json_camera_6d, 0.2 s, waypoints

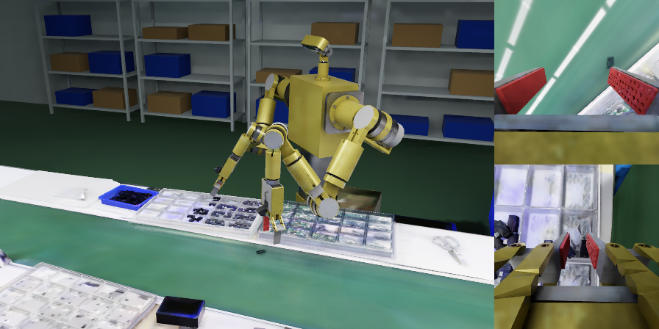R -145 123 2035, -47 78 41, 23 -34 91, 26. L 82 246 1534, 0 94 35, -34 -33 88, 83. Camera 870, 0 -94 -34
{"right": {"position": [-0.145, 0.123, 2.035], "rotation": [-0.851, -0.525, 0.016, 0.229, -0.342, 0.911], "gripper": 0.026}, "left": {"position": [0.082, 0.246, 1.534], "rotation": [-0.940, 0.118, -0.321, -0.342, -0.331, 0.879], "gripper": 0.083}}

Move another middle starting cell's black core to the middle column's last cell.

{"right": {"position": [-0.138, 0.118, 2.045], "rotation": [-0.825, -0.560, 0.077, 0.305, -0.326, 0.895], "gripper": 0.027}, "left": {"position": [0.082, 0.246, 1.534], "rotation": [-0.940, 0.118, -0.320, -0.341, -0.330, 0.880], "gripper": 0.083}}
